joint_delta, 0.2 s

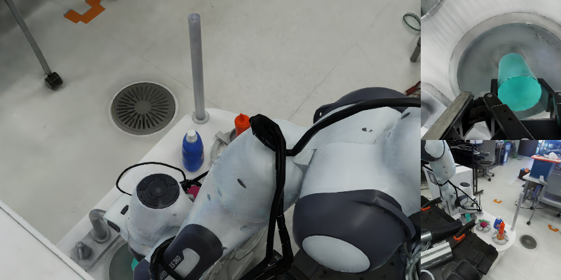R joints 18 92 3 -70 11 170 -47, 592 229 26, 10 14 -99, -81 58 -1, 48. Camera 233 424 1146, 35 -40 -85, -75 -66 0

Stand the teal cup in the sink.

R500501499501500499501460
